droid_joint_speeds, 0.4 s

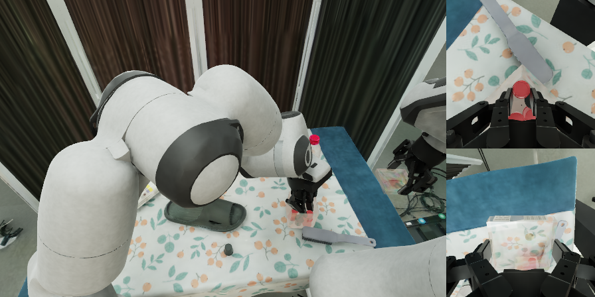R joints -9 -15 -31 -148 5 128 9, 327 -475 195, 2 23 -97, -100 10 0, 77. L joints -53 27 1 -118 -38 139 74, 319 -241 71, -30 -25 -92, -64 77 0, 25. Camera -125 8 821, 69 0 -72, -3 -100 -3

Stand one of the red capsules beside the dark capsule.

[0.00, 0.00, 0.00, 0.00, 0.00, 0.00, 0.00, 0.57, 0.00, 0.00, 0.00, 0.00, 0.00, -0.01, 0.00, 1.00]
